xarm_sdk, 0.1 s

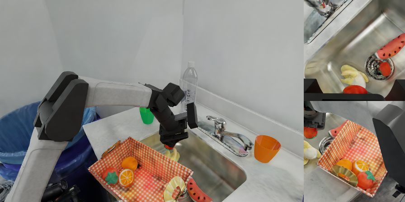R 506 64 47, 47 -12 -87, -62 -75 -23, 40. Camera 188 -333 515, 45 75 -49, 85 -53 -4
arm.set_servo_cartesian([506.1, 63.7, 47.1, -165.2, -25.3, -45.9])
arm.set_gripper_position(455)

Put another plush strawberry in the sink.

arm.set_servo_cartesian([517.7, 66.0, 17.9, -163.8, -26.8, -51.3])
arm.set_gripper_position(372)
